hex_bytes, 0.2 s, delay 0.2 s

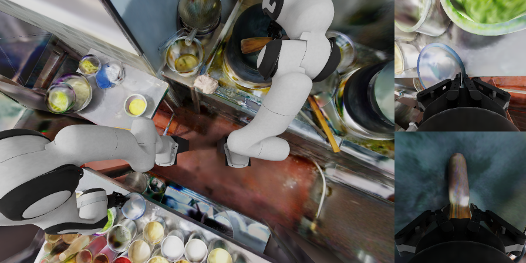R 427 758 679, 3 99 -16, 18 -16 -97, 54. L -524 833 -341, 30 93 -19, -78 36 51, 5. Camera 864, -7 99 12, 100 7 0

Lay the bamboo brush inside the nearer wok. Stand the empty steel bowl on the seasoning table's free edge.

8027FF7FB7F57FF7FF0008068017FF7F27FF801FFE
